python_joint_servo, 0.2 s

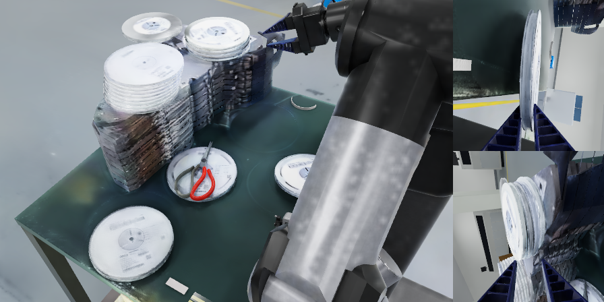R joints 30 -22 -2 -140 -29 31 -5, 361 -249 237, 92 10 -37, -37 -4 -93, 33. L joints -8 45 -95 -92 63 -41 48, 81 -3 36, 48 -81 -34, 17 -29 94, 15. Camera -21 601 733, 37 -61 -70, -86 -51 -1
right.servo_j([0.517, -0.382, -0.026, -2.447, -0.498, 0.535, -0.082])
right.gripper.move(0.033)
left.servo_j([-0.144, 0.781, -1.664, -1.603, 1.092, -0.710, 0.832])
left.gripper.move(0.015)

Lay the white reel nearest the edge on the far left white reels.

right.gripper.move(0.034)
left.servo_j([-0.123, 0.874, -1.655, -1.713, 1.033, -0.781, 0.801])
left.gripper.move(0.000)
